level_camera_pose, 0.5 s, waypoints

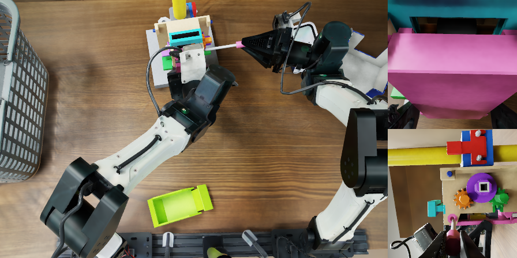R 122 677 413, -96 2 26, 2 100 -3, 13. L -14 728 375, -15 52 84, 98 -1 18, 61. Camera 903, 0 96 29, 100 0 0
R530669353404502526502600497013 L497682344485552584598499518061

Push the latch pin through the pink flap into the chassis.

R529669353404502527501600496000 L495680345485550585598498519059
